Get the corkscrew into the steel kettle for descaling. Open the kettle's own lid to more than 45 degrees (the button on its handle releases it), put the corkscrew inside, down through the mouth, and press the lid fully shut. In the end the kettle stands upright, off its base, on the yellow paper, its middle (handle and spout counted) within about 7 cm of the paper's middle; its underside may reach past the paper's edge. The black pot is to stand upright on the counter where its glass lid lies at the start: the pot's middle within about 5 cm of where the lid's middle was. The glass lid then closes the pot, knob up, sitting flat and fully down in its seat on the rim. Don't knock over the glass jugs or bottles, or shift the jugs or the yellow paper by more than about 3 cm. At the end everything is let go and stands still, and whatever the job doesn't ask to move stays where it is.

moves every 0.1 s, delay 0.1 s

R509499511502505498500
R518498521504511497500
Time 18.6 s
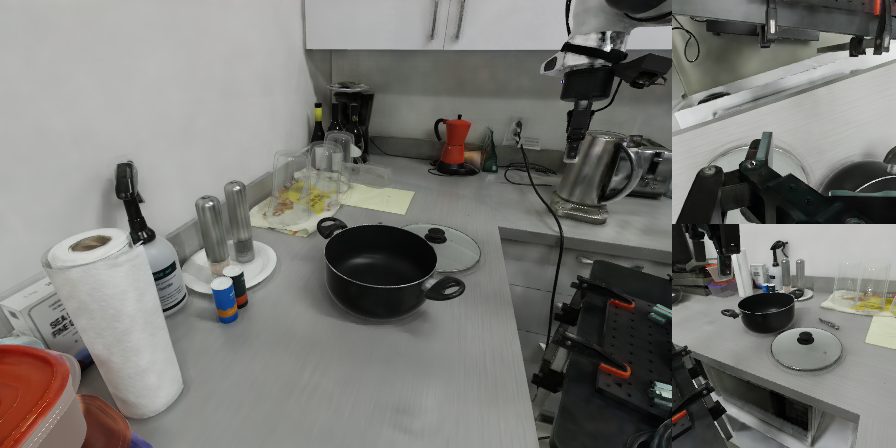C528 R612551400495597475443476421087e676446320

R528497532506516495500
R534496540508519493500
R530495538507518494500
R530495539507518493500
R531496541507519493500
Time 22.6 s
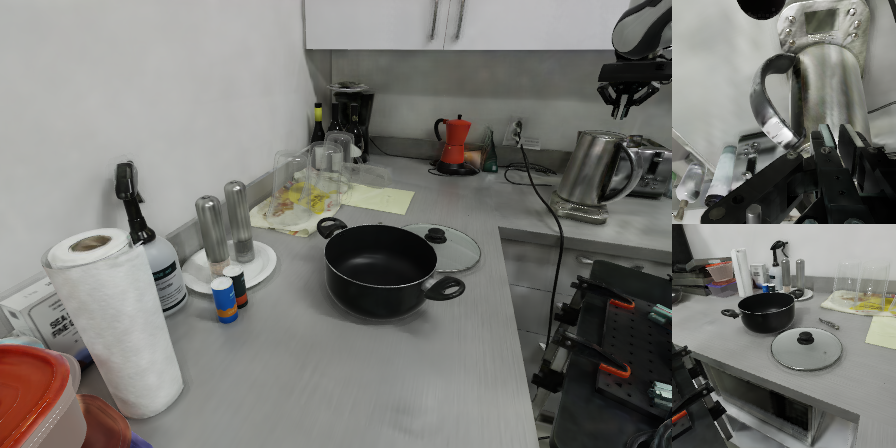C528 R699542484532591527427506568011e657445357

R525497523506510497490
R522497520506509497490
R520497518505508497492
R518497516504506497500
R516497515504506497500
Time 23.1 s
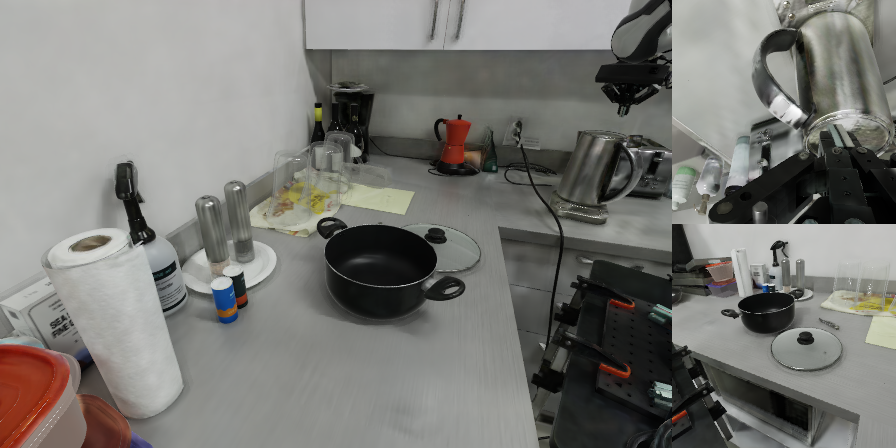C528 R706541490536589529435502576000e656447362

R516497514504505498500
R516498513504505498500
R515498512503505498500
R512498510502504498500
R509498509502503498500
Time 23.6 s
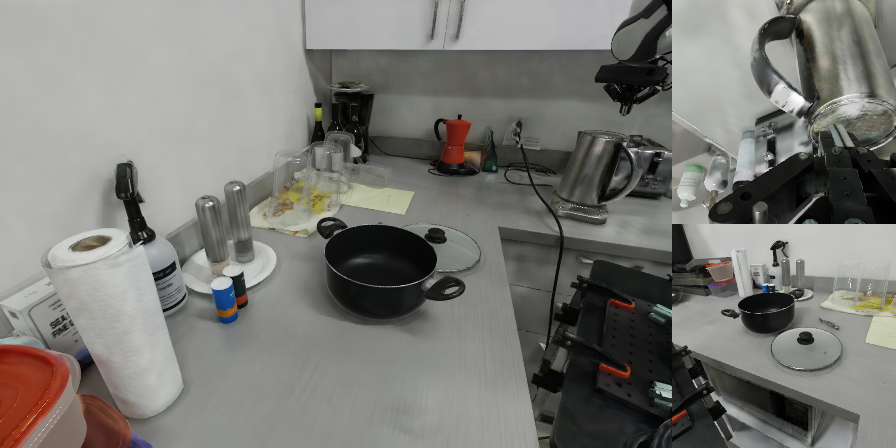C528 R709541492538588530438500578000e656448364

R507498508
R507498507
R507498507
R507498506
R506499506
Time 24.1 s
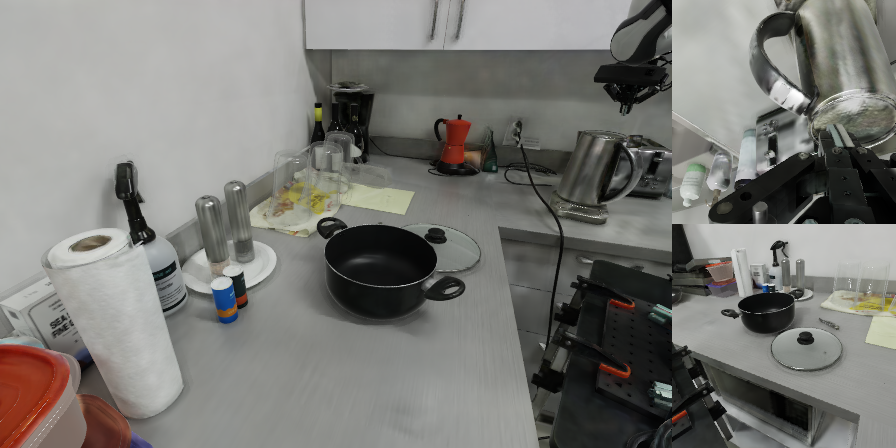C528 R710541493539587530439500580000e656448365

R505500504
R503500502
hold
hold
hold
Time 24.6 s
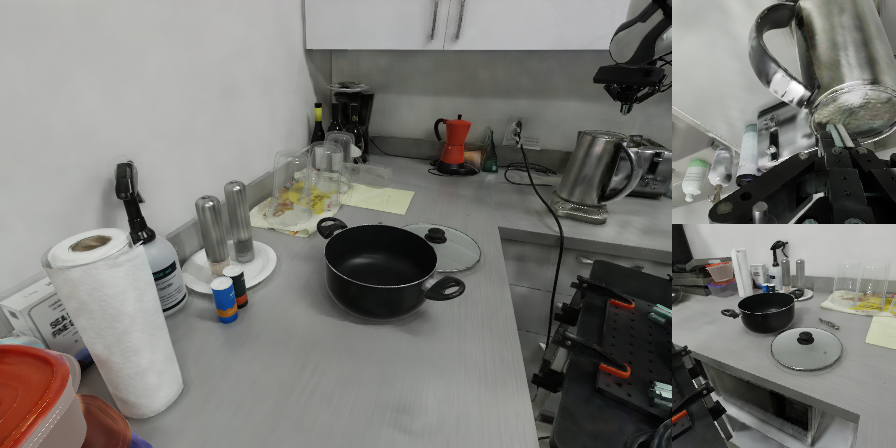C528 R711541495540586530440500580000e656449367

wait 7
R498502496499505503500
R498504493499510505500
R497507490499517509500
R496509487498521512500
R495510487498524513500
R494511488498525514500
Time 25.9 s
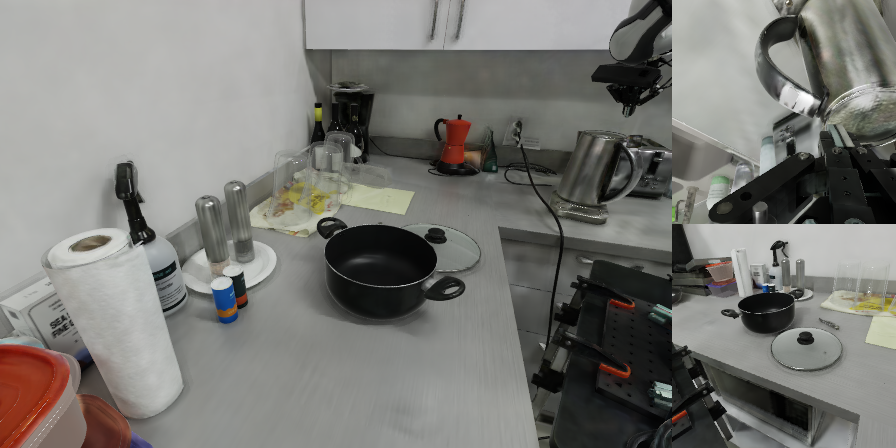C528 R712542492539589525453496588000e656449367

R494513489497526514500
R494514489497526514500
R495514490497526514500
R495514490497526514500
R494513490497526514500
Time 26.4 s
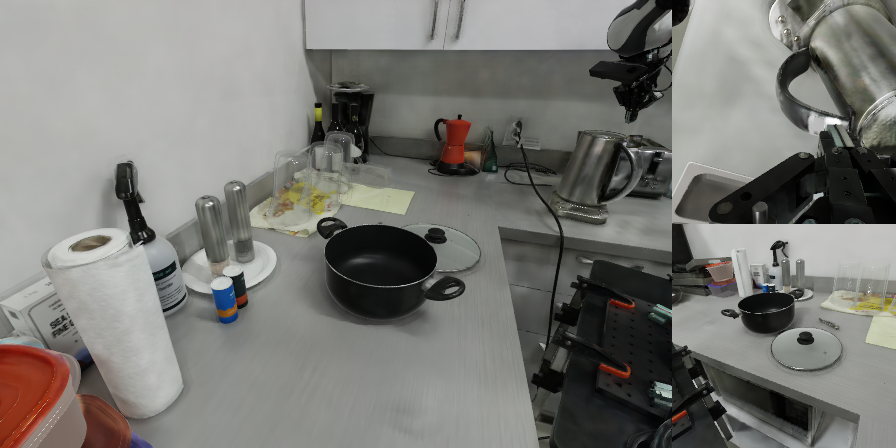C528 R711546486530594514483491598000e656450369

R494513490497526514500
R493513490498526515500
R493513490498526515500
R492512490498526515500
R492512490497526515500
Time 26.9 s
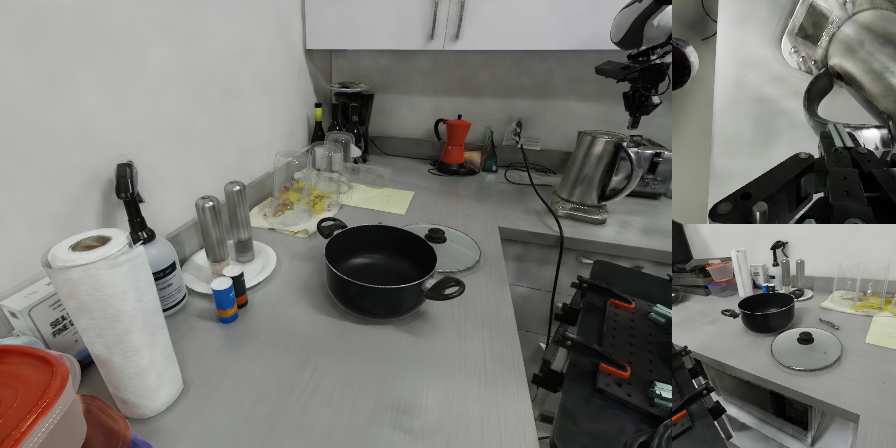C528 R711550482518598505516492598000e656451371

R492520491497525515500
R493529492498525515500
R495540496498518512500
R497548498498512509500
R497552501498507506500
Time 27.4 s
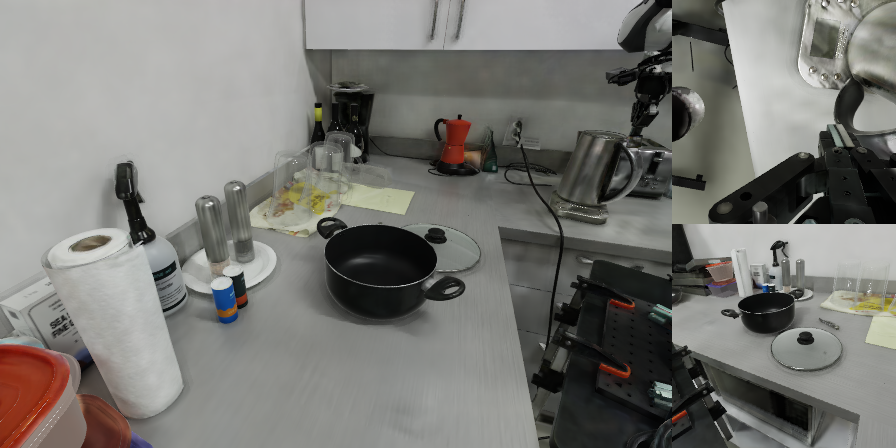C528 R711558478505600501544497590000e658453375

R496542503499505504500
R497542505500503504500
R498543506501501504500
R499542507502501504500
R509535509502499503500
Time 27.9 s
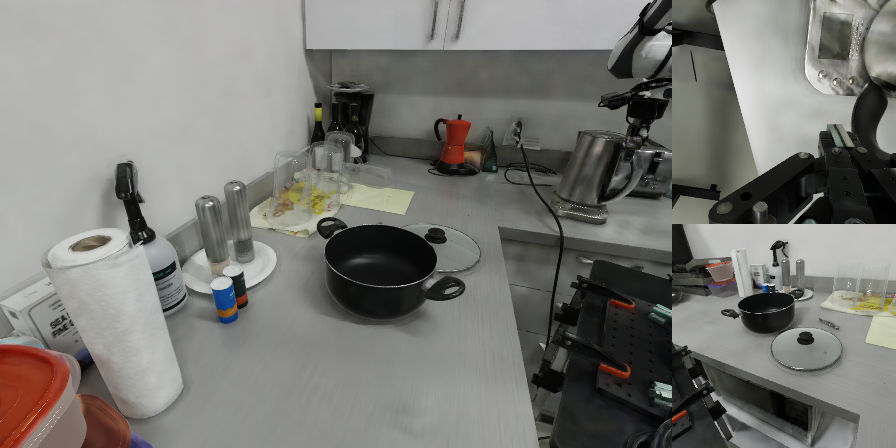C528 R713574478503600499549500587000e658459383

R518527511501498503500
R520515512501492504500
R519508513501485504500
R515504512501479504500
R511503510501475504500
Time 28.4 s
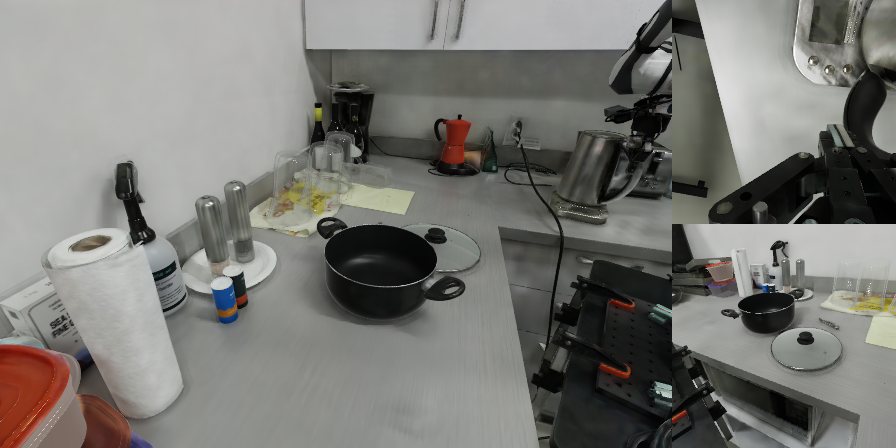C528 R721581479504600499543499590000e660463388

R509502509500472505500
R510502509500471504500
R511503511500471504500
R513503512499471503500
R513503514499470503500
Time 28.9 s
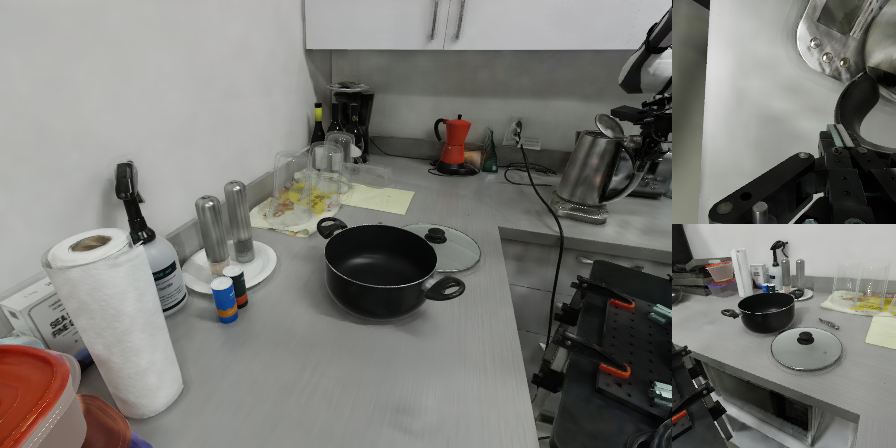C528 R727581480503600500512499599000e665465389

R513503515499470503500
R513504517499470502500
R513504518500470502500
R513504520500470502500
R512504521500469502500
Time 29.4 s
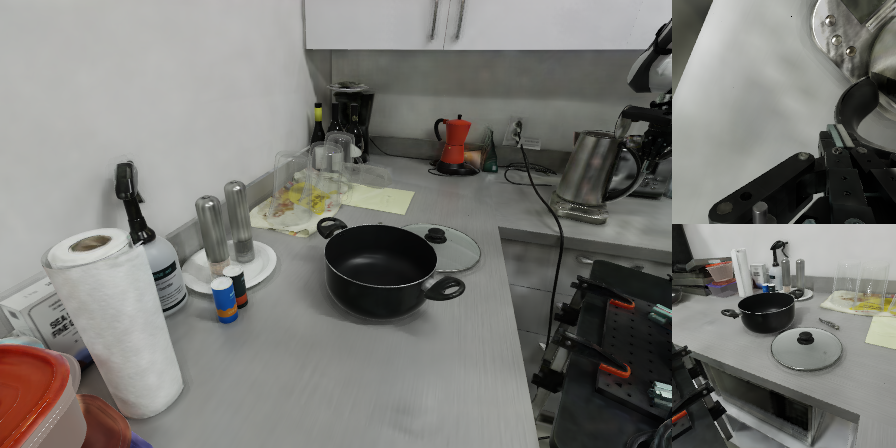C528 R734581482502600501477500597000e669468391

R511504524501469501500
R510504525503470500500
R509505527504470499500
R508505529506470499500
R508505532507470498500
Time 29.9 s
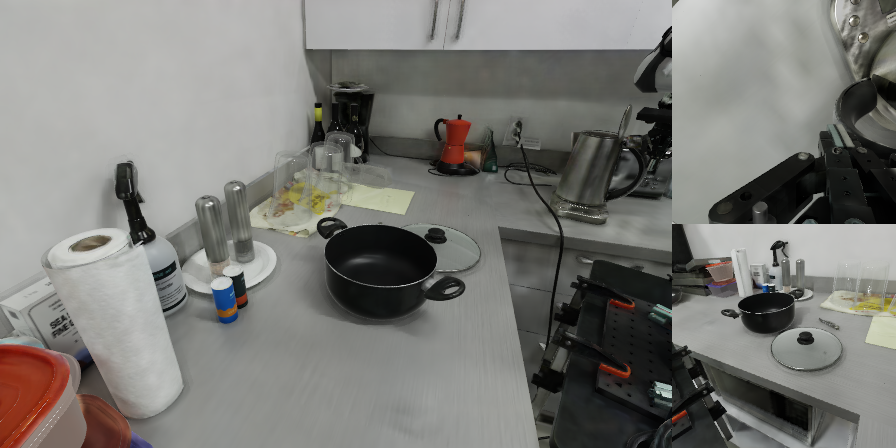C528 R741581486503600503445499584000e674472393

R506505534507471497500
R505505535508471496500
R503505536508471496500
R500506536507470496500
R498506535507470496500
